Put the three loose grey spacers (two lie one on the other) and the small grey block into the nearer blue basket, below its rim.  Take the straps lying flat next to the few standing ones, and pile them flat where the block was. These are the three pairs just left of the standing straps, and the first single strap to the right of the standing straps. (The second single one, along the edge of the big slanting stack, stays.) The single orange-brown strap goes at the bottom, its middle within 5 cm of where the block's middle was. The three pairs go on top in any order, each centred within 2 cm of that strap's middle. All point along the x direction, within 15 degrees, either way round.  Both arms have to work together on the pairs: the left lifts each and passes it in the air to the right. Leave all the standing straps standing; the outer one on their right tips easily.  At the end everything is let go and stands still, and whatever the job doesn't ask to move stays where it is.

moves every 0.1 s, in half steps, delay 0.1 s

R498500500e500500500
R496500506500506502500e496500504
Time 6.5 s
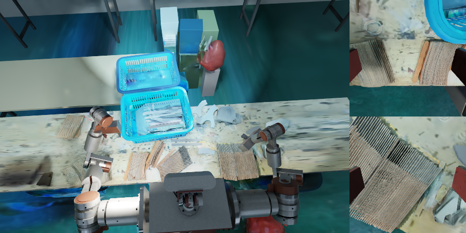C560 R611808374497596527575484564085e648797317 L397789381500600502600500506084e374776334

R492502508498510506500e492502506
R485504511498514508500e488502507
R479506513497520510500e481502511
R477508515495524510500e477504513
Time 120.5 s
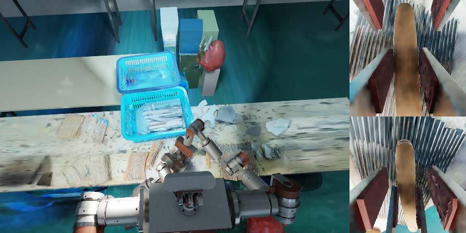C560 R509837361486598485574500433037e579796329 L504839356536584540574500433022e424816279

R498526500 Le515500483
R500520500e514500507 Le517500479
R500516500e516500509
R502508502500498500464
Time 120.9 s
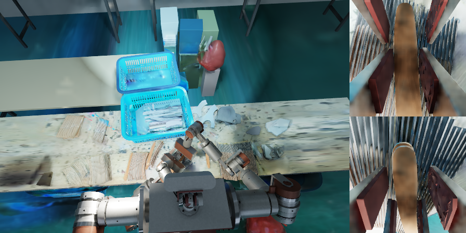C560 R509841361486598485574500433037e580796328 L504839356536584540574500433022e426816277

R500502502500500500464
R500500500500500500480
R500500500500500500480
R500500500500500500480
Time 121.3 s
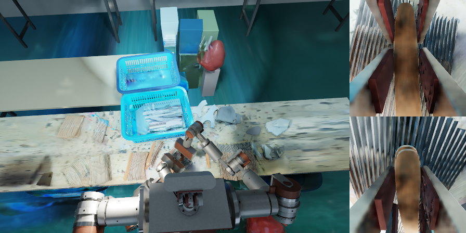C560 R509842361486598485574500433022e581796329 L504839356536584540574500433022e426816277

L500500500500500500514
L500500500500500500508
hold
hold
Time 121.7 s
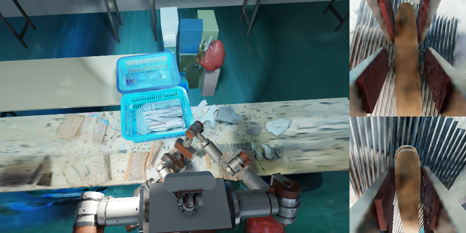C560 R509842361486598485574500433022e581796329 L504839356536584540574501433031e426816277

hold
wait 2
R498492500 L502488500
R496484500 L504476500
R498484502 L504476502
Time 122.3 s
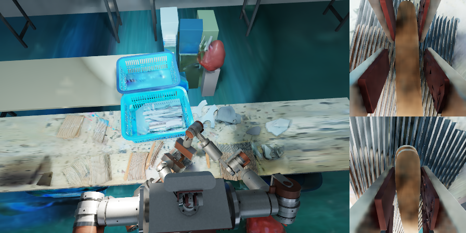C560 R509841361487598485575500433022e581796329 L504839356535585540574500433031e427816277

R498486500 L502474502
R498486500 L500472500
R498484500e507490516 L502470500
R500484500e509490519 L502472500
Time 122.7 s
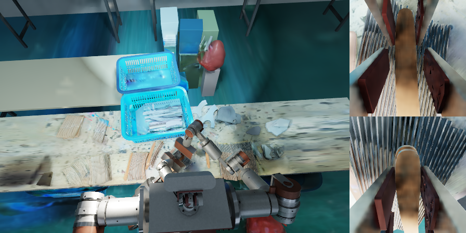C560 R508838361486598485575500433022e580795330 L504833356535585539574500433031e429815279

R502492502 L500484500
L500494500
hold
hold
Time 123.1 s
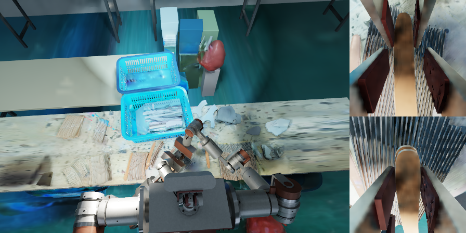C560 R508836361486598485575500433022e582794332 L505831356535585540574500433031e431815280

R504502502e502500500
R516504509500492500490e508500502
R529508518500484500490e516500509
R545512526502480498490e525500511
R558514535502476498490e531498514
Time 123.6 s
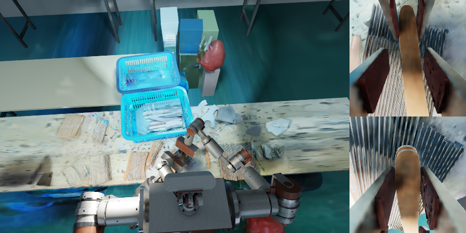C560 R514838364488598484581500442022e585794333 L505831356535585540574500433031e431815280

R566516538502470498490e537498516
R574516540500468498490e541496518
R580514542500466498490e543496518
R584512541500466498490e545496516
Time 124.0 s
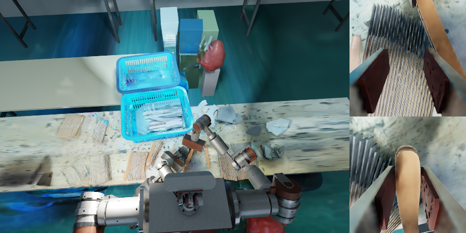C560 R527841371493598483592500461022e592793336 L505830356535585540574500433031e431815280

R582512538500468498490e543496514
R580510534498468500490e543494512
R575506530498470500490e539494512
R565504527498476500490e536494510
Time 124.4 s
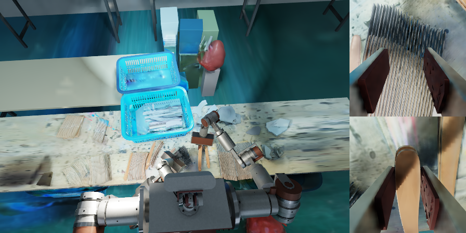C560 R546843380499598481599499489022e601792339 L505830356535585540574500433031e431815280

R555504521498480502490e530494508
R541502514498484502490e522496505
R524500507498492500490e512496505
R508500504e504498502
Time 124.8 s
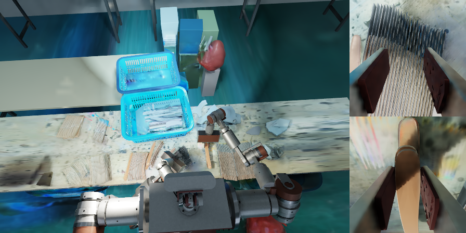C560 R554844383500598479600500500022e606791341 L505830356535585540574500433031e431815280

hold
hold
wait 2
R499506510
R499512518
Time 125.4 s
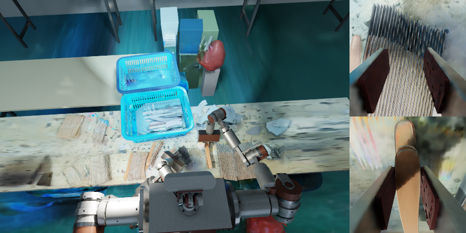C560 R555844384500598479600500500021e606791341 L505830356535585540574500433031e431815280

R497514520
R495514518
R500516508
R504518498
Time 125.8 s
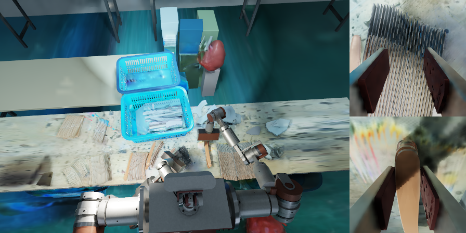C560 R554847387500598479600500501021e605790342 L505830356535585540574500433031e431815280

R504512498
R502504500500500500516
R500500500500500500516
R500500500500500500509
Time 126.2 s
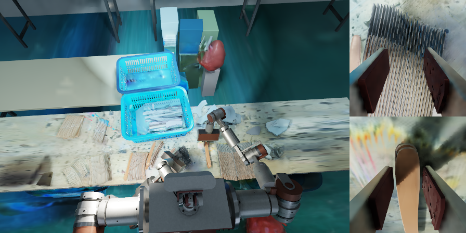C560 R554848387500598479600500501037e605790342 L505830356535585540574500433031e431815280

hold
hold
hold
R498488500
R498476500
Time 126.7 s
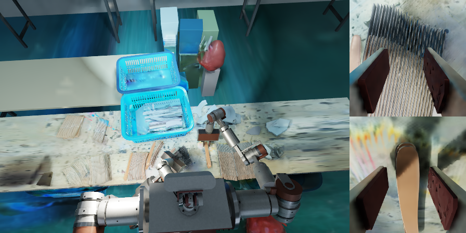C560 R554848387500598479600500501037e605790342 L505830356535585540574500433031e431815280

R498478500
R500482492e494506494
R503482484e497510488
R503482480
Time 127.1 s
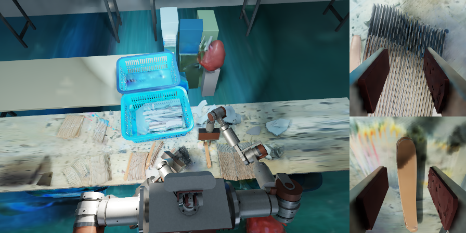C560 R555843386500598479600500501037e605790342 L505830356535585540574500433031e431815280

R503480482
R500488492
hold
hold
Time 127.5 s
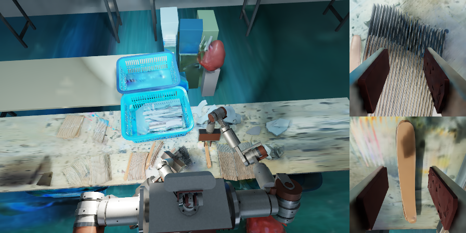C560 R555840384500598479600500501037e605791341 L505830356535585540574500433031e430815280

hold
L481510513498496500500e488502503
L427532546496482500500e456506506
L363552583496466502500e421508508
L318554602498456502500e401506511
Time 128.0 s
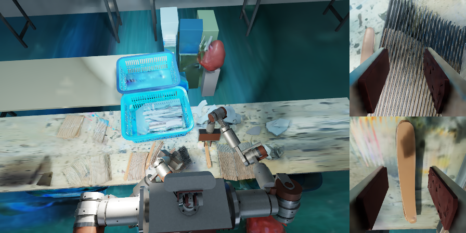C560 R555840384500598479600500501037e605791341 L490836365529586542582499443031e422815281

L302538606502454500500e397502511
L321520591506460500500e409498509
L381506558504474500500e442496507
L453500522502490500500e478498505
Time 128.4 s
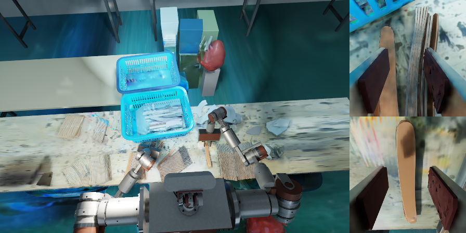C560 R555840384500598479600500501037e605791341 L457842382517585550595500467031e407816283

L492500504
hold
hold
hold
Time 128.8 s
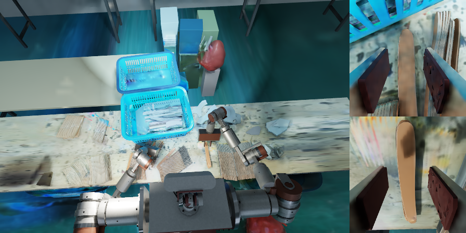C560 R555840384500598479600500501037e605791341 L454841384516585551595500470031e404815283

L498508506
L495516512
L498522506
L498526500
L498516498
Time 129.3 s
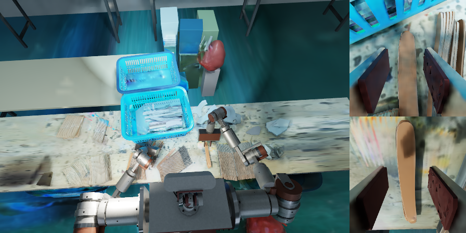C560 R555840384500598479600500501037e605791341 L454845385517584551595500469031e403815283

L498518500
L498524502
L498520498
L500514498
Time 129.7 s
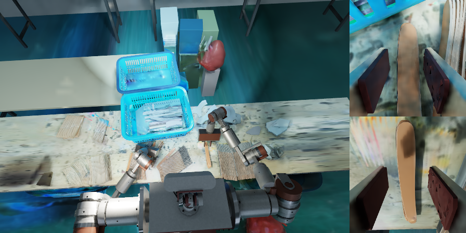C560 R555840384500598479600500501037e605791341 L453849385517584551595500469031e403816281

L500508494
L501502488
L499502484500500500495
L497502484500500500495
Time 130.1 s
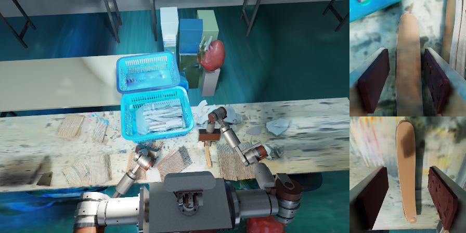C560 R555840384500598479600500501037e605791341 L453850384516584551595500470030e402816279

L498502492
hold
L500502498498500500495
L500500498500500500495
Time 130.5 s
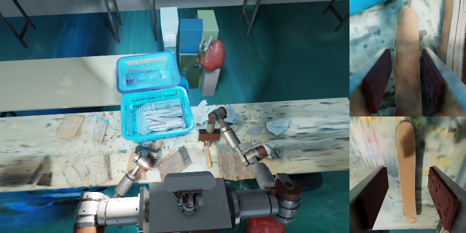C560 R555840384500598479600500501037e605791341 L453850382516584551595500470025e402816278

L500500500500500500489
L500500500500500500489
L500500500500500500489
L500500500500500500495
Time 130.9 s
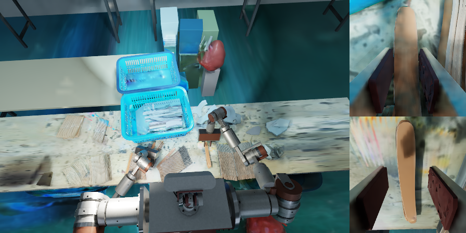C560 R555840384500598479600500501037e605791341 L453850382516584551595500470022e402816278

L500500500500500500495
L502490502500500500495
L504476504500500500505
L502484502
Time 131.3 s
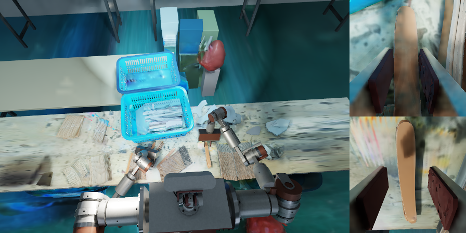C560 R555840384500598479600500501037e605791341 L453849382516585551595500470022e402816278

L502484502
L502480500
L502476500
L502476500
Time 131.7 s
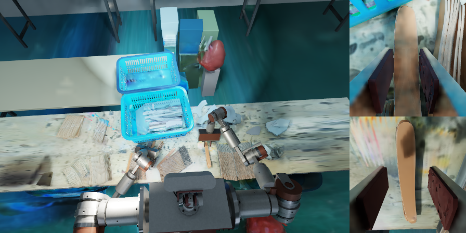C560 R555840384500598479600500501037e605791341 L453845382516585551595500470022e403816280

L502476500
L500476500
L500486500
L502496500
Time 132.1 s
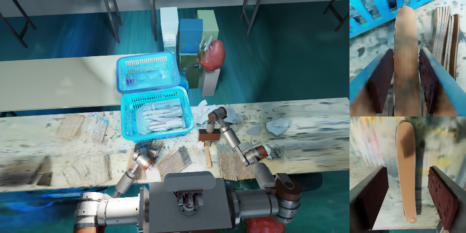C560 R555840384500598479600500501037e605791341 L453841382516585551595500470022e404816282

hold
hold
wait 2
L531504488498506502500e512502501
L609512452496526502500e540504494
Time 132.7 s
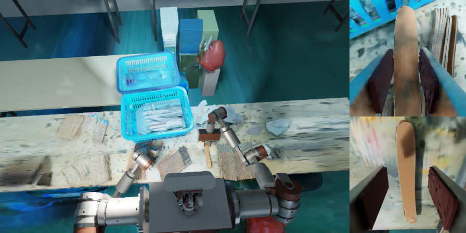C560 R555840384500598479600500501037e605791341 L456840381517585550595500468022e407816282

L689512412498546500500e569506486
L722504386500552498500e583504478
L700488387502548498500e579500482
L630484421502532498500e555498487
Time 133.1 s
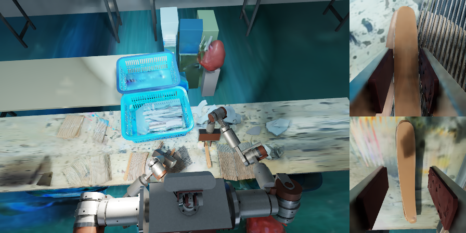C560 R555840384500598479600500501037e605791341 L493841363531585542580500440022e418816280

L550492469500512498500e522498495
L510498495
hold
hold
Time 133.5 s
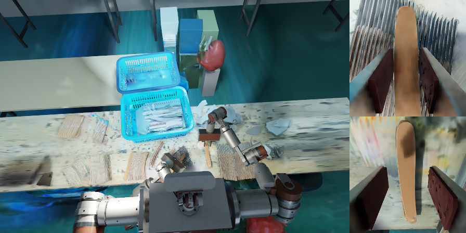C560 R555840384500598479600500501037e604791341 L504839356536584540574500433022e424816279

hold
R496500498e498502498
R482500493502508500500e490504495
R465500486502516498500e480506493
R447500479502522498500e468506490
R431498472502528500500e461508486
R422496466502530500500e455508484
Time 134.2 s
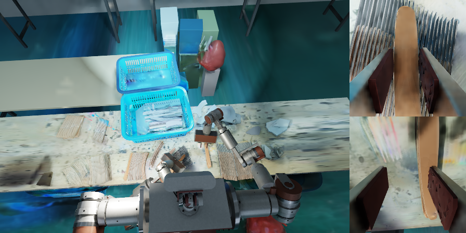C560 R544840379498598481599499483037e599792339 L504839356536584540574500433022e424816279

R416494463502534500500e451508481
R414492459500536500500e449508479
R414490457500536502500e449506477
R416486457500534502500e451506477
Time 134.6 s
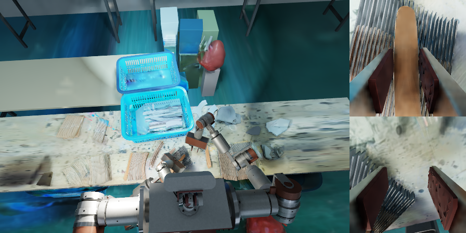C560 R527838371492598483590499456037e589794335 L504839356536584540574500433022e424816279

R422486458500532502500e455504478
R430486462500530502500e459504478
R444486467498524504500e467502482
R457488474498518502500e477502487
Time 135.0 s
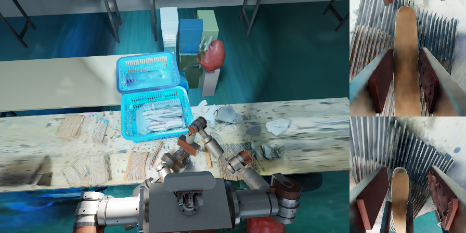C560 R512836363488598484578500437037e581795331 L504839356536584540574500433022e424816279

R475494485500510502500e484500491
R490498495e494500496
hold
hold
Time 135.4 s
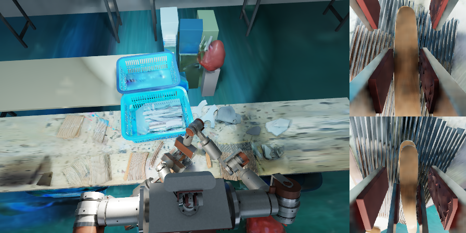C560 R509835361486598485575500434037e579795329 L504839356536584540574500433022e424816279

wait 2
R500512498
R502522496
R502526496
R502524498 Le515500483
R502520498e512500507 Le517500479
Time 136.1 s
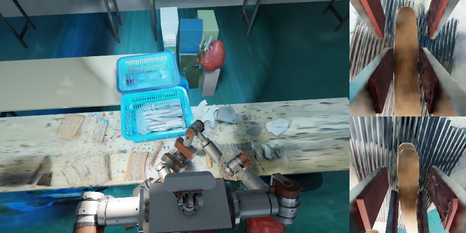C560 R509839361485598485574501433037e580796328 L504840356536584540574500433022e424816278

R500516500e514498509
R502508502500500498464
R500502500500500500464
R500500500500500500479
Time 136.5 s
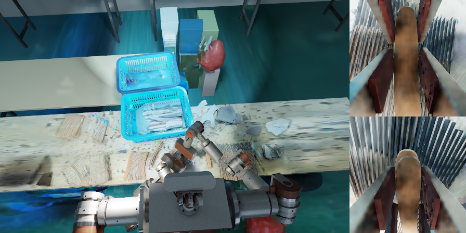C560 R509842361486598485575501433022e581797328 L505840356536584539574499433023e426816277

R500500500500500500479
R500500500500500500479
L500500500502500500514
L500500500500500500508
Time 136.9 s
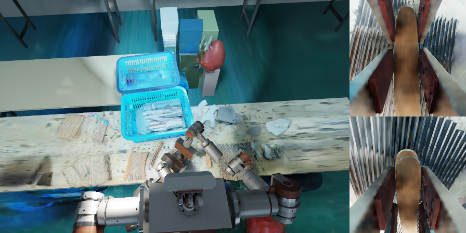C560 R509842361486598485574501433022e581797328 L504840356536584540574500433026e426816277

hold
hold
hold
hold
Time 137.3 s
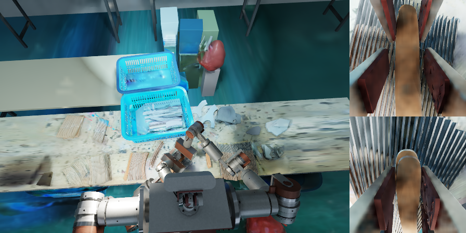C560 R509842361486598485574501433022e581796328 L504840356536584540574500433031e427816277

hold
R498492500 L502488500
R496484500 L504478500
R496484500 L504476502
R498486500 L502474502
R498486500 L500472500
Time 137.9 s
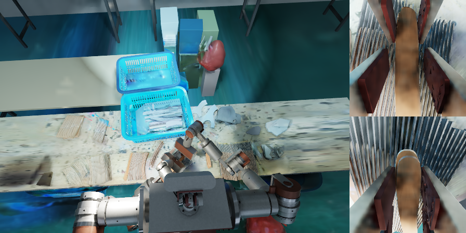C560 R509840361486598485575500433022e581796329 L504837356535585539574500433031e428815278

R498484500e507490518 L500472500
R500484500e509488521 L502470500
R502492502 L502482502
L500496502
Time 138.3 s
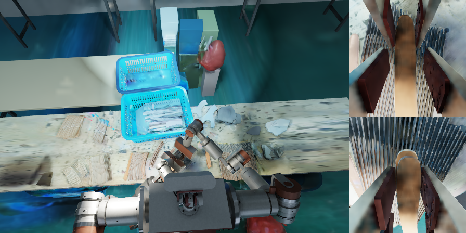C560 R509836361486598485575500433022e581794331 L505831356536585539574500433031e431815280

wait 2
R504500502500498500490e502498502
R516504509500492500490e508498504
R531508520500486498490e516498509
R545510528502480498490e523498513
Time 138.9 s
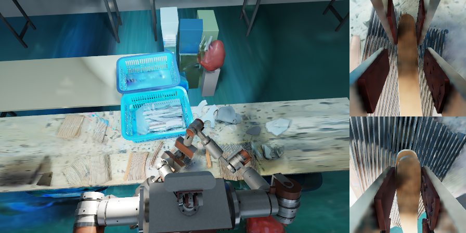C560 R512837362488598484578500438022e584794333 L505831356536585539574500433031e431815280

R556512535502474498490e531498516
R568514540500472498490e535496518
R576512542500470498490e539496518
R580512542500468498490e543494518
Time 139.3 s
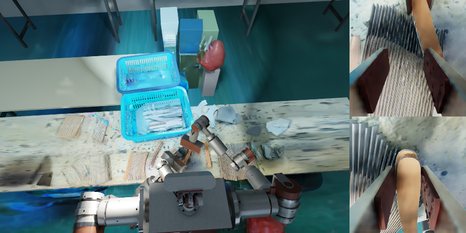C560 R523840369492598483589500454022e589794335 L505831356536585539574500433031e431815280

R582510542500466498490e545494518
R582508540500466500490e543492516
R580506536498468500490e543494514
R574504532498472500490e539492514
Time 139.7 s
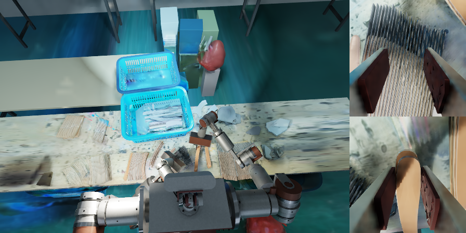C560 R543842379498598481598499483022e599792339 L505831356536585539574500433031e431815280

R565502527498476500490e535492512
R555502523498480500490e530494508
R541500516498484502490e522496505
R524498509500492502490e514498503
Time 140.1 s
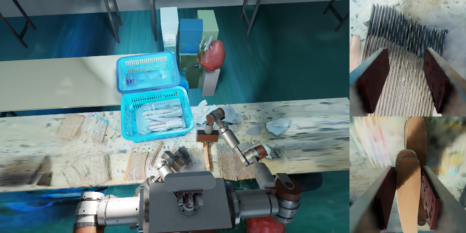C560 R553842383500598480600499498022e605791341 L505831356536585539574500433031e431815280

R510500503e506500500
hold
hold
hold
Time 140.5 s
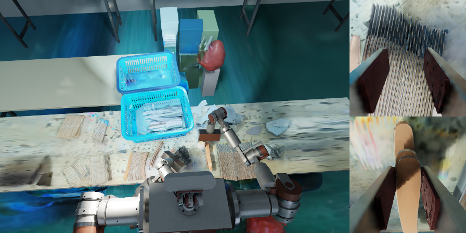C560 R555842384500598480600500499022e606790342 L505831356536585539574500433031e431815280

hold
R497504510
R497508522
R497508524
R495508520
R495510518
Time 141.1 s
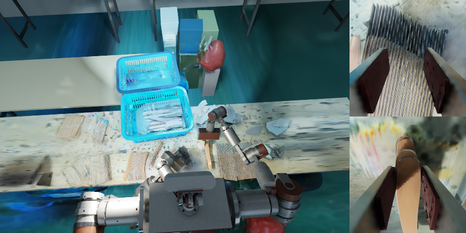C560 R555843387499598479600500499022e605789343 L505831356536585539574500433031e431815280

R497512516
R502514508
R504516500
R502510498e490508491
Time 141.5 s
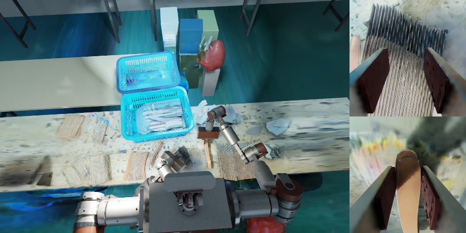C560 R554846390499598480600501500022e604788344 L505831356536585539574500433031e431815280

R500504498498500500516e488506493
R498502498498500500516
R500500500500500498509
hold
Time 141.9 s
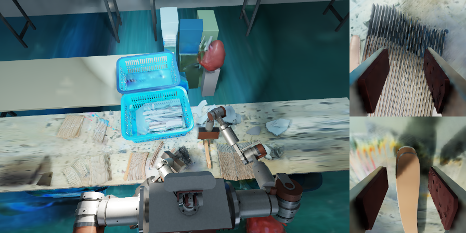C560 R555847390500598479600500500038e603789343 L505831356536585539574500433031e431815280

hold
hold
R498490500
R494478500
R494478500
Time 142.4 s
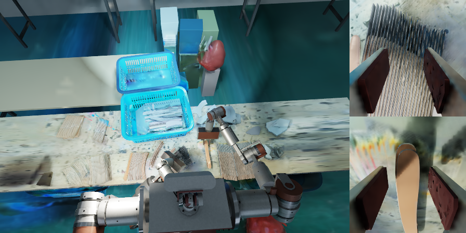C560 R554845389501598479600499500038e603789343 L505831356536585539574500433031e431815280

R500484492
R507488484
R507486484
R505486484
